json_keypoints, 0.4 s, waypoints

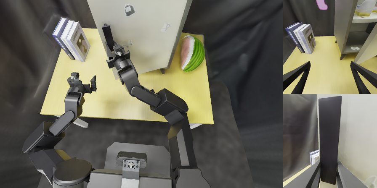R 657 142 491, 82 55 19, 56 -83 0, 27. L 594 302 292, 95 -3 -30, -3 -100 -2, 90. Base. Camera 237 -27 984, 37 3 -93, 8 -100 0
{"right": {"points": [558.9, 76.0, 469.1, 643.7, 161.3, 491.4, 670.0, 122.1, 491.5]}, "left": {"points": [479.3, 305.0, 328.0, 592.0, 246.8, 291.0, 595.4, 357.1, 292.6]}, "base": [0.0, 0.0, 0.000]}

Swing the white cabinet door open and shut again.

{"right": {"points": [593.0, 97.2, 469.2, 685.3, 173.7, 491.4, 706.5, 135.9, 491.4]}, "left": {"points": [479.2, 307.0, 328.1, 591.8, 248.3, 290.9, 595.3, 359.6, 292.6]}, "base": [0.0, 0.0, 0.001]}
